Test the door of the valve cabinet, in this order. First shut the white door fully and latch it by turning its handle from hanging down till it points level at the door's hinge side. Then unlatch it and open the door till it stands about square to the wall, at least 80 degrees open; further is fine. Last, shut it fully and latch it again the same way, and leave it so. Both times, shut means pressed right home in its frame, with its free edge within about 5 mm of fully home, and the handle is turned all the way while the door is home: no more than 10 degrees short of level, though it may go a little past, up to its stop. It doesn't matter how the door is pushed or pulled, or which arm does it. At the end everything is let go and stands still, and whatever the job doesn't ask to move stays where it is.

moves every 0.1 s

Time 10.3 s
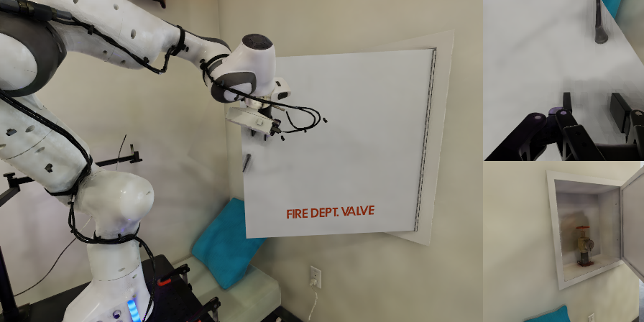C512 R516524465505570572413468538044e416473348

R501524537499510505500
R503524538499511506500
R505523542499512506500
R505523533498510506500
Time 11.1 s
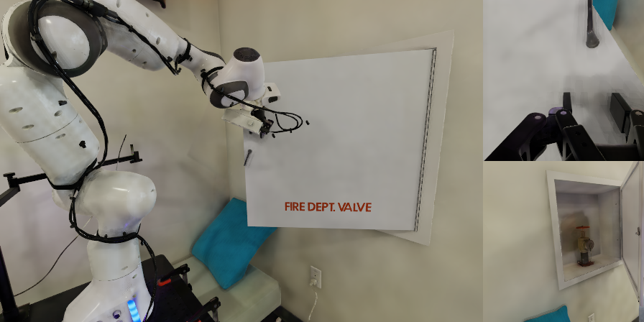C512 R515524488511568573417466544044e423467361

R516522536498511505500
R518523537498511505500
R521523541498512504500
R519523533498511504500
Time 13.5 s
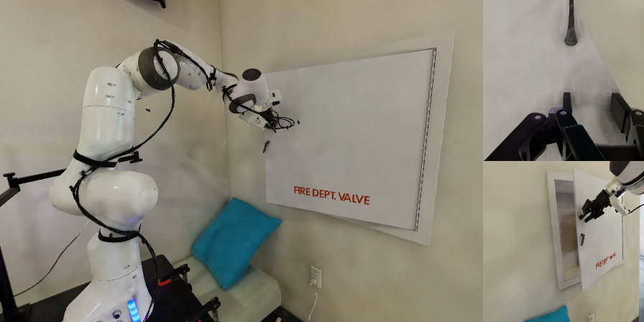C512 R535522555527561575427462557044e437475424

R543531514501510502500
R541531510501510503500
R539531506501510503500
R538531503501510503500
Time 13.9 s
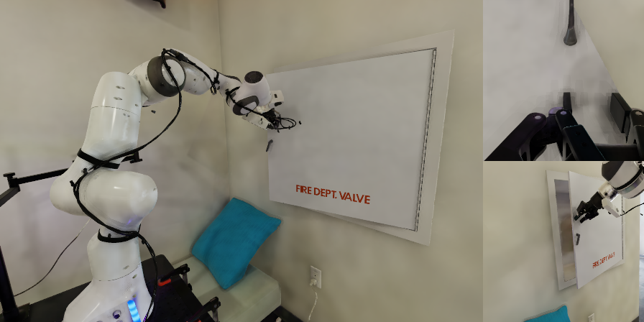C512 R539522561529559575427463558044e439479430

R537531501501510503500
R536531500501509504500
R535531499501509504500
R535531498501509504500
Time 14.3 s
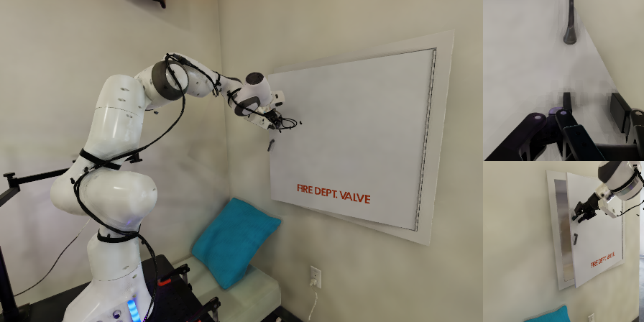C512 R541522564530558575428463558044e440482433

R535532498501509504500
R533532496500508504500
R531532493500508504500
R529532491500508504500
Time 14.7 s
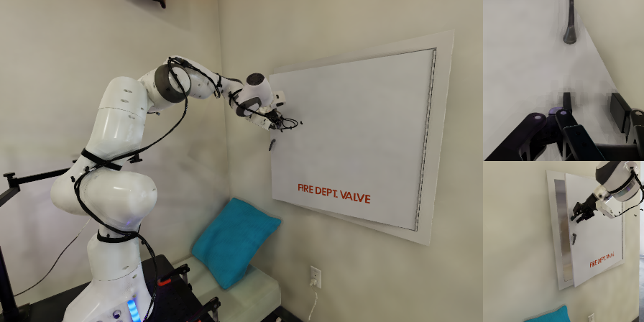C512 R543522566531558575428463558044e441484435

R528532489500508505500
R528532489500508505500
R528532488500508505500
R525529490500506503500
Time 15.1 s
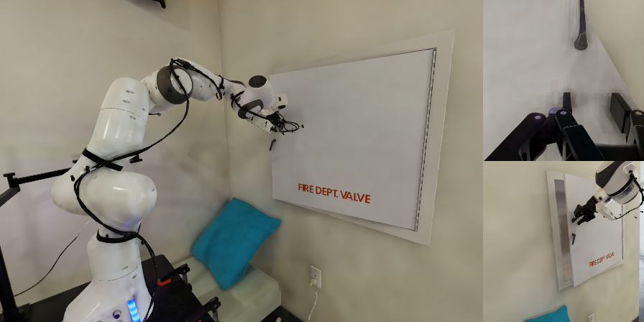C512 R547526564533559574431461561044e443485436

R517520493500504502500
R508509498
hold
R495494502
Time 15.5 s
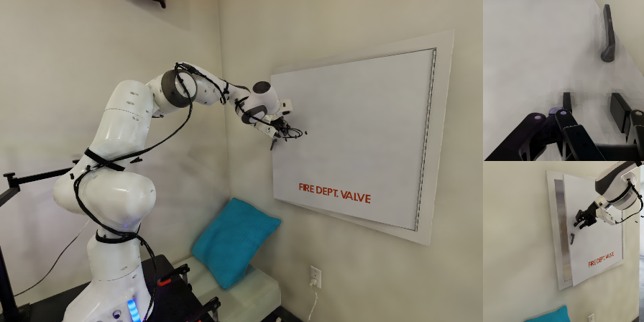C512 R551532563534559573434460564044e445487437

R495494501
R496497499
R497499498
R497500497
R497500497
R497500497
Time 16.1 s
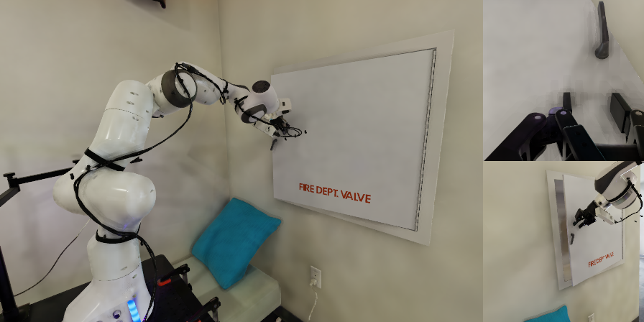C512 R550530564534559574434460563044e445487437

R497500497
R498501497
R498502497
R498503497
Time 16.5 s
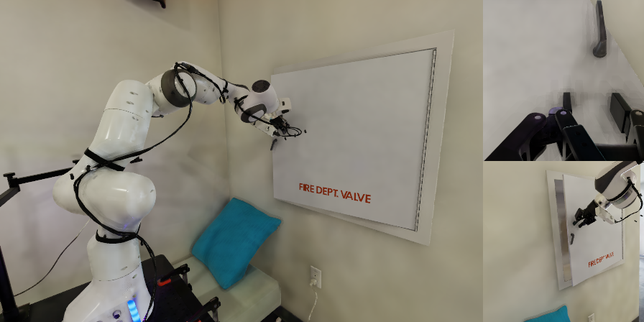C512 R550529564534558574433459563044e445487437

R499503497
R499502498
hold
hold
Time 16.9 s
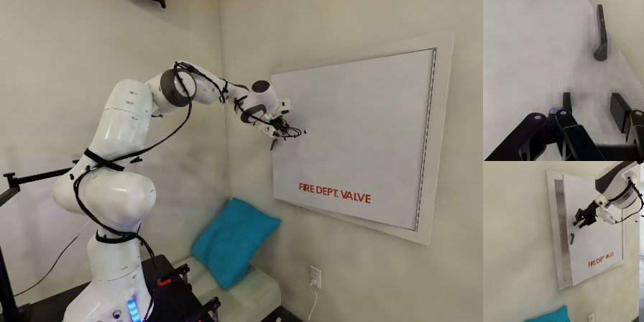C512 R550530563534559574434459563044e444486437

hold
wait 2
R490509503500500499500
R479518505501499498500
R475528510502499497500
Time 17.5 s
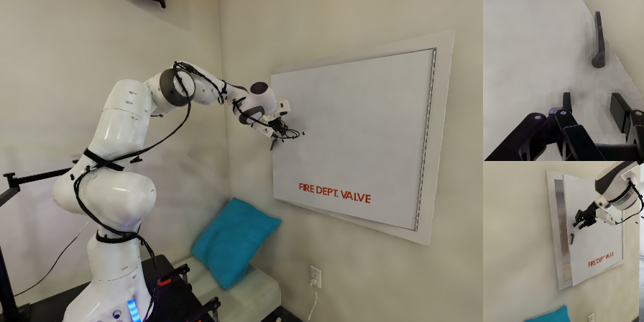C512 R547533564534559574434459563044e443486437

R476531512503499496500
R482530511502499496500
R489523508502499497500
R496518507502499497488
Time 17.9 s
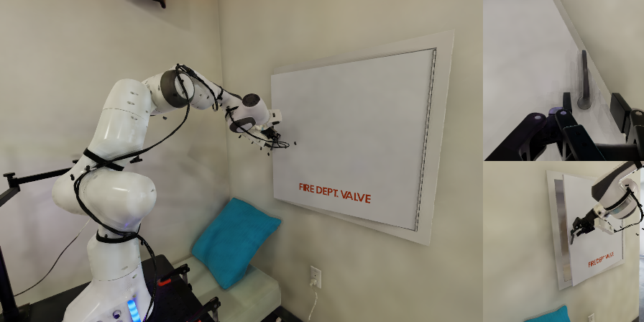C512 R539541567534557575432459561043e442486438

R502515506502500497488
R505514506501500497491
R506514506
R506513507
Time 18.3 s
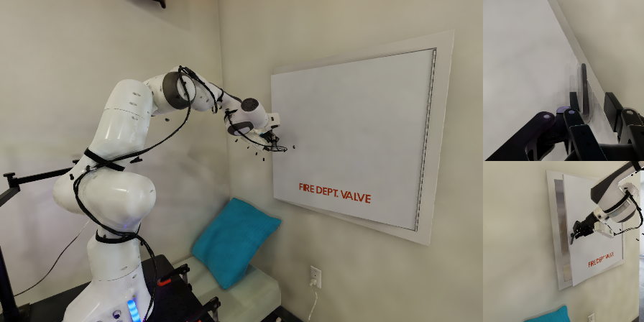C512 R538545568534556576431460560032e442487438

R506512507
R506509507
R507509507502501498490
R507508507502501498490
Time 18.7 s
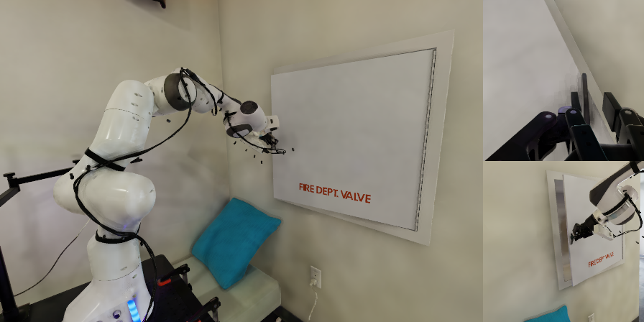C512 R537547569534556576431460560025e443488439

R508506507502500498493
R509504506
R510502506
R510501505
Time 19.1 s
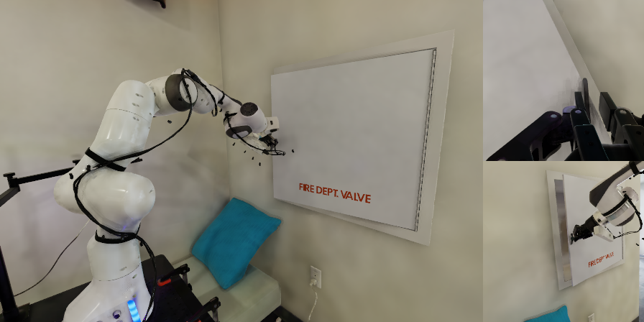C512 R537549569533556576431460560022e443488439

R509501506
R509501506
R509500506
R508500506
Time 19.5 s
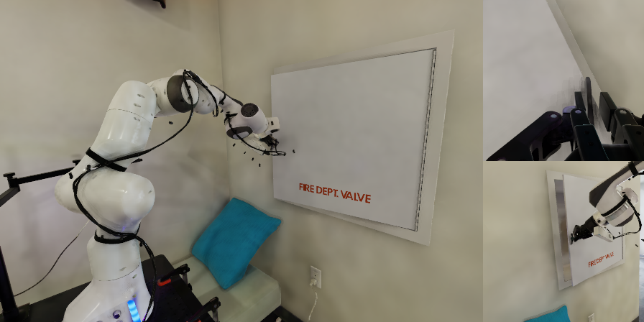C512 R538549569534555576430460560022e444489439

R505500505
R502500504
R500499502
hold
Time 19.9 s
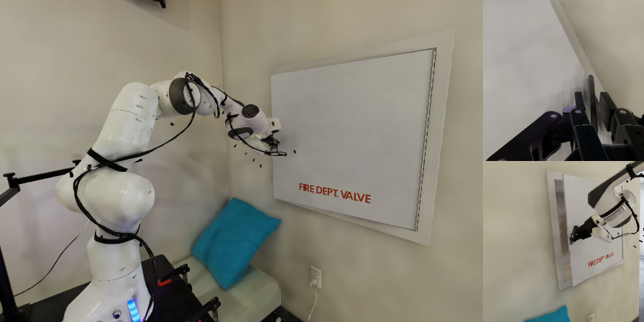C512 R539549570535554577430460560022e445490441

R499499499
R499499498
R499500498
R498500498
R498500498
R498500498
R498500498
R498500498
R498500498499500500478
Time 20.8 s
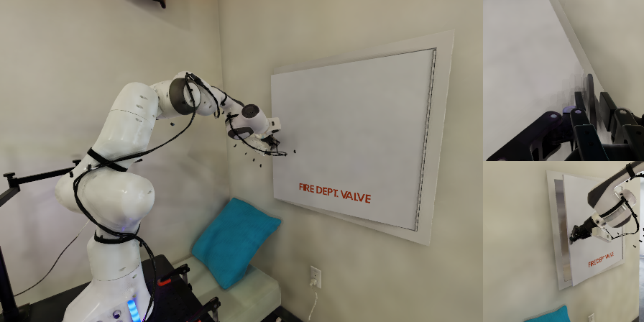C512 R540549571535554577430460560020e445490441

R498500498499500500478
R498500498499500500482
R499500498499500500491
R499500498499500500493
R499500498499500500493
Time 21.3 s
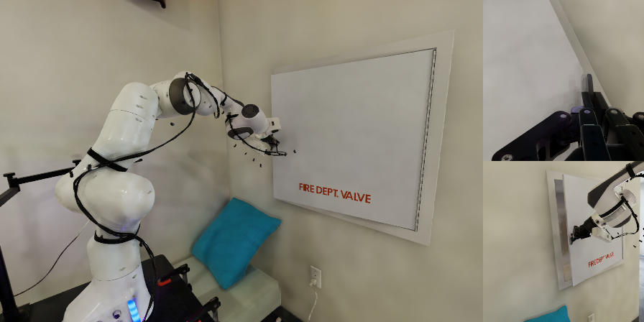C512 R539549571535554577430460560008e445490441

R499500498500500500493
R499500498
R499500498
hold
hold
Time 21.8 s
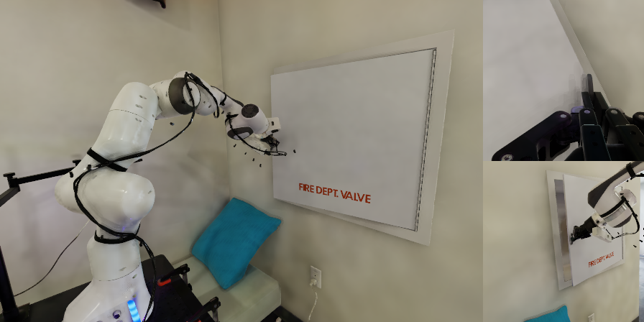C512 R539549570535554577430460560008e445490441

R506500507501502500493
R513500515501504499493
R521500524504508496493
R528499530506511494493
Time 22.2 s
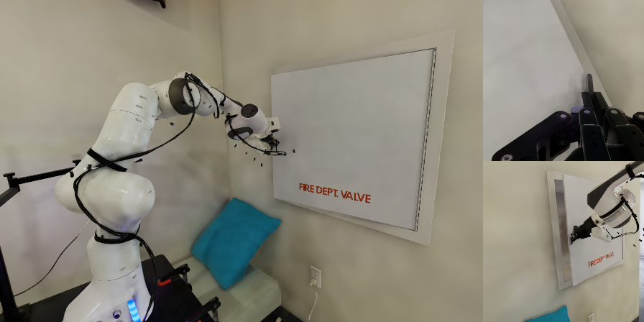C512 R540549571537554576431461561008e445491442

R532499534508512493493
R528499530507509494493
R527499529507508494493
R526500527507507495493
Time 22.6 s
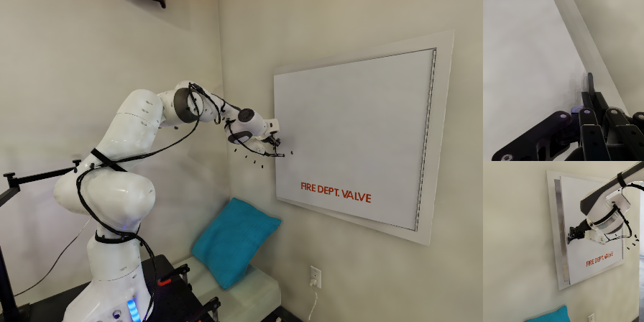C512 R544549576545549575435461565008e445498447

R525500526506507495493
R524500525506506495493
R523500523506506495493
R522500522506505495493
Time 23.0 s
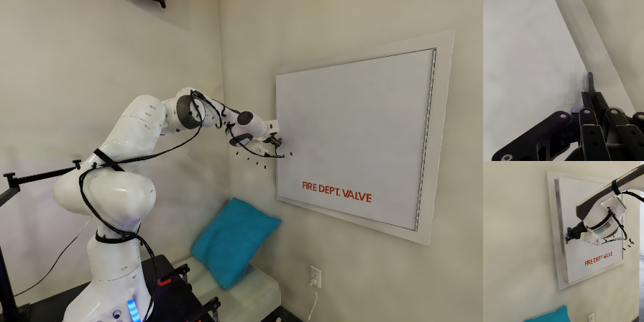C512 R547549579550545574437461567008e446503451

R521500521505505495493
R520500520505505495493
R518500518504504496493
R515500515504503496493
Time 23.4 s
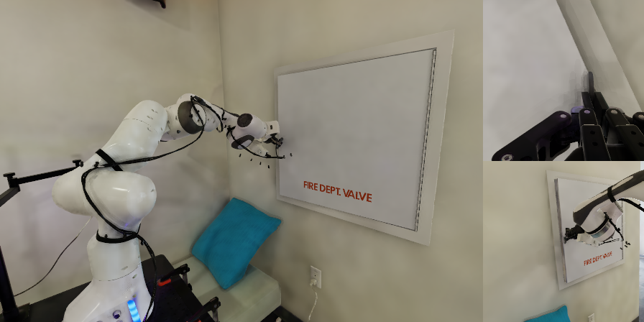C512 R550548582553543573438461568008e446508454

R513500513503502497493
R511500511503501497493
R510500510503501498493
R509500509503501498493
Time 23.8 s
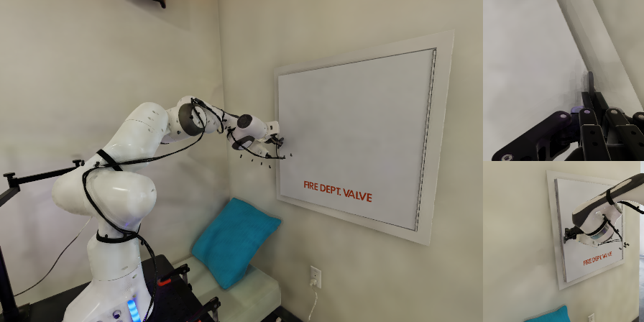C512 R551548582555541573438461568008e446510455

R509500509502501498493
R508500508
R506500506
R503500504
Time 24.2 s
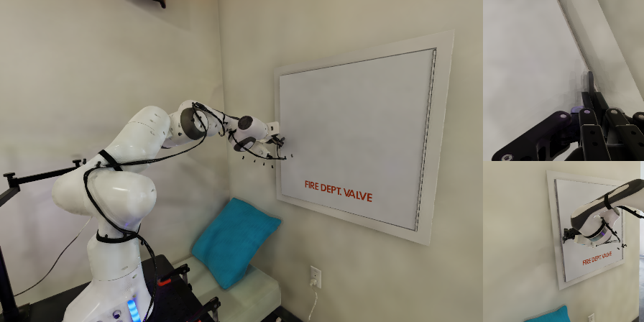C512 R553548584556539573439461568008e447514456

R501500502
hold
hold
hold
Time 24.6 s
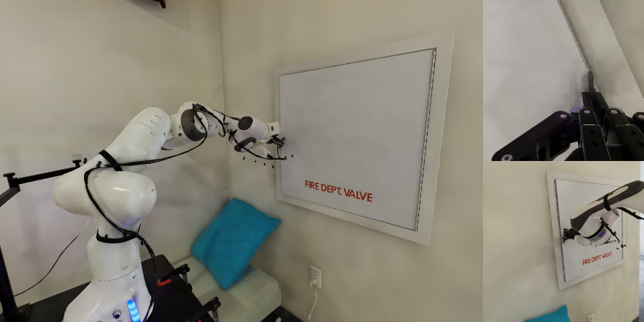C512 R553548585556539573438461568008e447515456

hold
R502500502
R504500504
R505500505500501501493
R505500505
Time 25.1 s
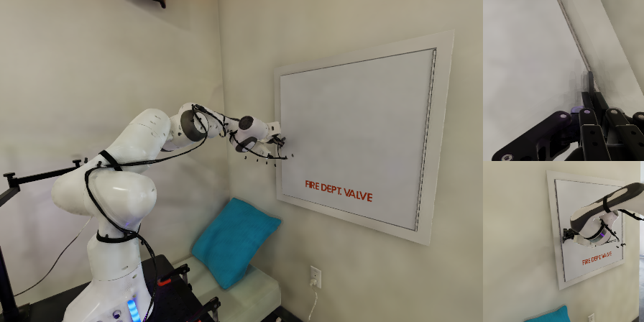C512 R554548585556539573439461569008e447516457

R504500504
R504500503
R503500503
R502500502
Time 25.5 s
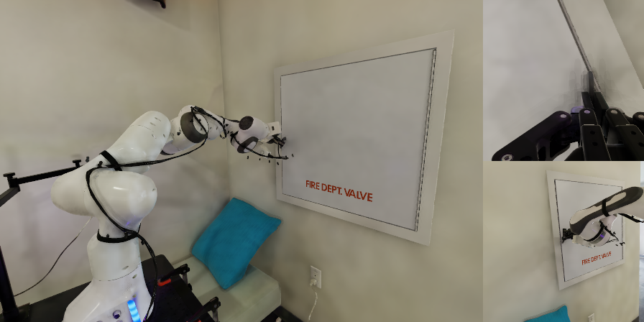C512 R555548586557539572439461569008e447518458

R502501501498500499493
R502501500496500497493
R503501499493500494493
R503502499490500492493
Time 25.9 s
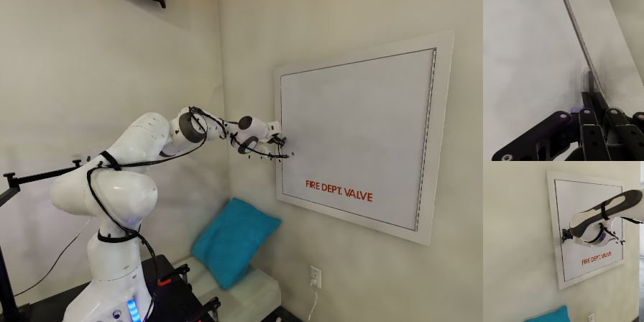C512 R555549586559539570438466571008e446519459

R505502498485499488493
R505502497482499485493
R506502497480499484493
R507501496479500483493
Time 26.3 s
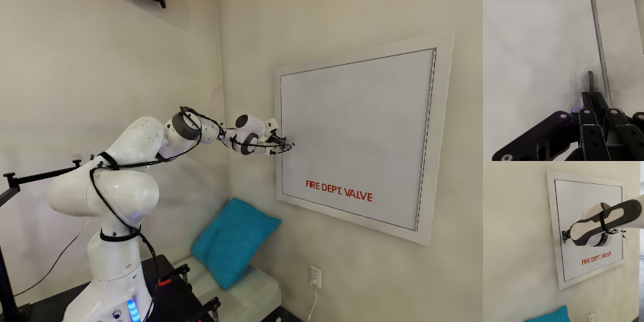C512 R556549585565542563434489575008e442521461

R507501496479500482493
R507500497479500482493
R507500497479500482493
R507499497479500482493
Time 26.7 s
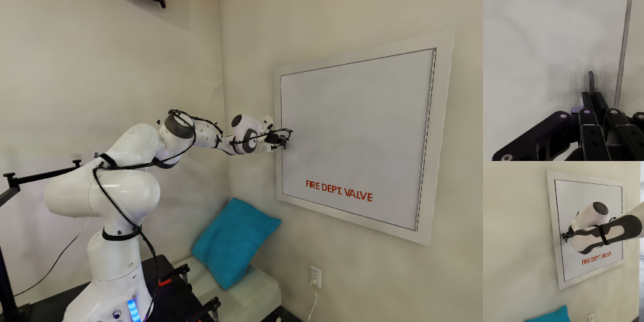C512 R558549583573542554435519574008e438525463

R508499498479499482493
R508498498479499482493
R508498498479499482493
R508497499480499482493
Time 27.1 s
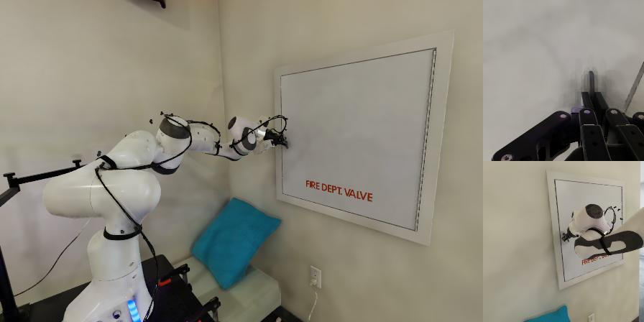C512 R559548581581537545442547566008e436529464

R508497499480500483493
R508497500480500483493
R507496500480500483493
R507496500480499483493
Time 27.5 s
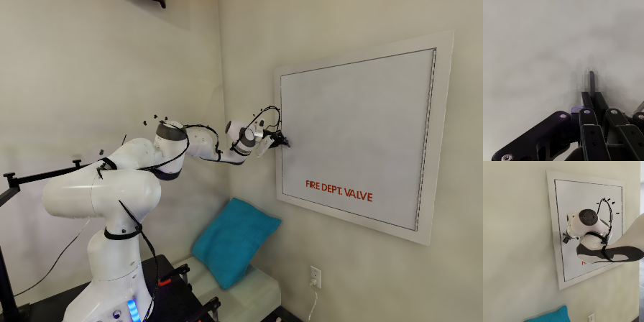C512 R560547580588529537454571554008e434534465

R507496500480499484493
R506495500480499484493
R505495500479499484493
R504495499478499484493
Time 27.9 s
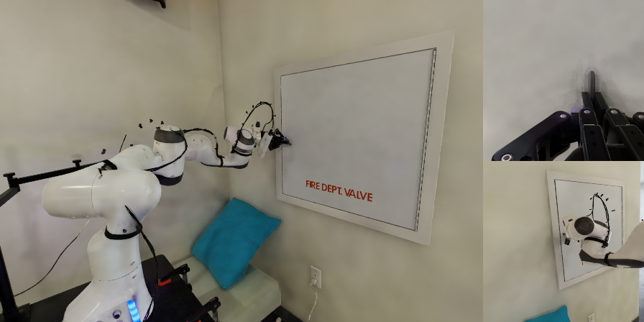C512 R561545579593519532470587538008e433538466

R504494499478499484493
R503494500477499484493
R503494500477499484493
R502494500477500484493
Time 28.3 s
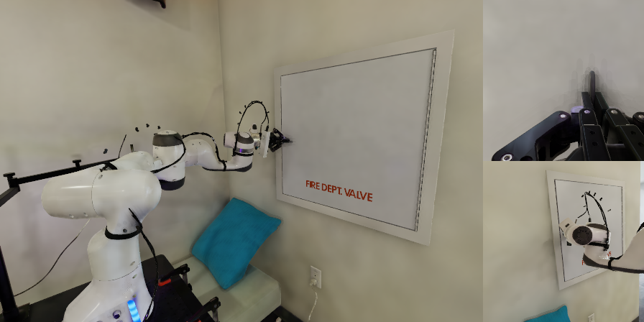C512 R562543579596506529488598517008e433543466

R502495500480500486493e502500500
R501495501482500488492e502497499
R501497501487500493493
R501499501491500496493
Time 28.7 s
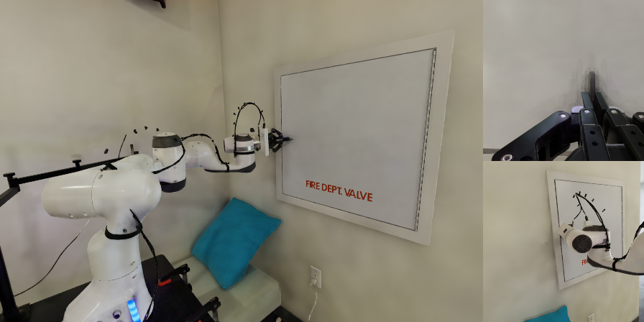C512 R562541578596496528504600499008e433544466

R501500501495500499492
hold
R501501501
R501502501500500504493
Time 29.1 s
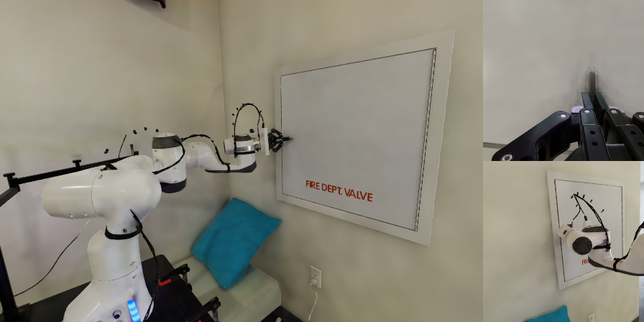C512 R562541578596494528507600496008e433545466

R501502501500500504493
R501502501500500504492
R501502501500500504493
R501502501500500504492
R501502501500500504492
R501502501500500504493
R501502501500500504493
R501502501500500504493
R501502501500500504492
R501502501502500506492
R502503502504500507492
R502505502508499511493
R502506502512499514492
R502508502517499519493
R502509503521499523493e507471497
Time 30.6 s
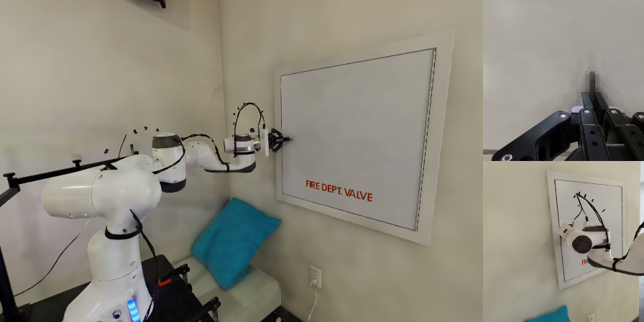C512 R562542578596497528501600504008e433544466

R501510503523499526492e508468497
R501510504524499527492
R501510504524499527493
R500510505524498527493
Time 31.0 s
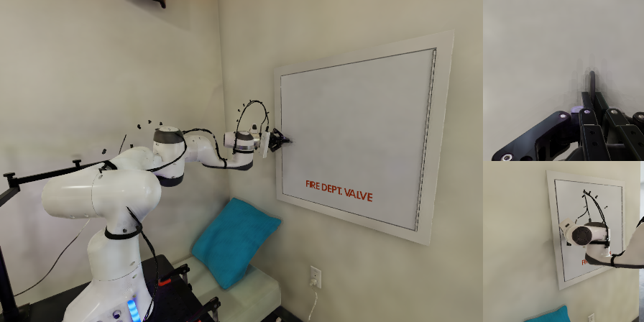C512 R562544579595509529483596524008e433538466

R500510505525498527493
R499509505525498526493
R499509506525497526492
R499509506525497526493
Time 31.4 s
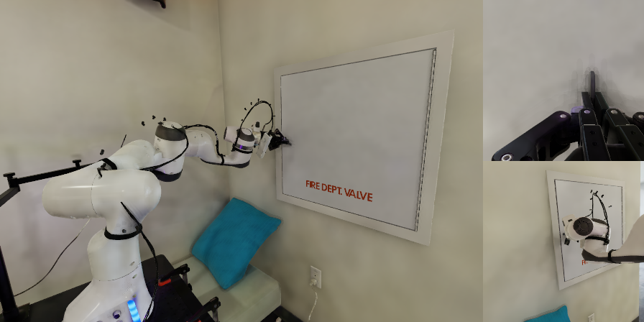C512 R561545579593520531468585541008e434534466

R498508507525497526492
R498508507525497525493
R498507507525496525492
R498506507525496524492
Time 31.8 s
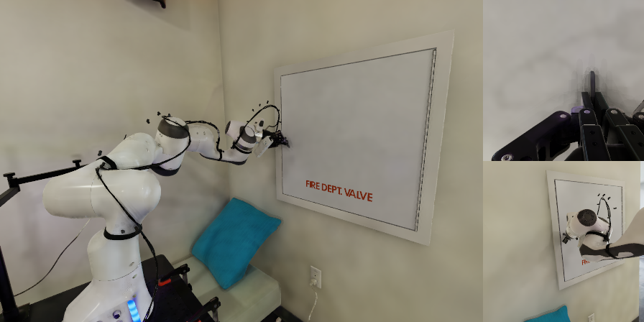C512 R560547580588530537453567558008e435530465

R497506507525496524493
R496505507525497523493
R496504507525497523492
R495504506525498523492
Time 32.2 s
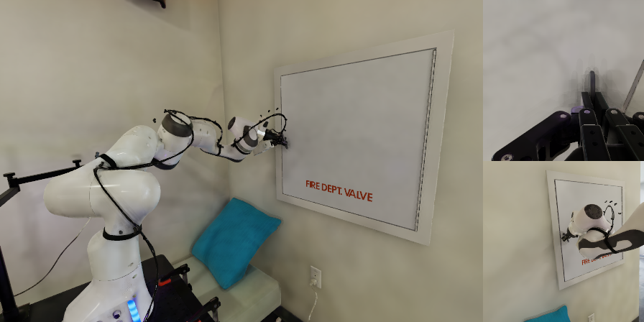C512 R559548582580538546440539570008e438524463

R495503506525498523492
R494503506525498523492
R494502505524498523493
R494501505524498522493
